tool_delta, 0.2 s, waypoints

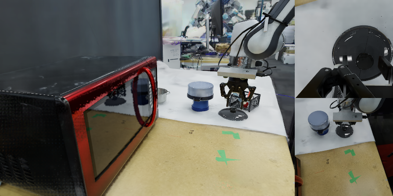R 367 342 784, -2 100 -2, -80 0 60, 55. Camera 394, -2 35 94, 100 4 0

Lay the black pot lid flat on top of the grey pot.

R496506513500497501501
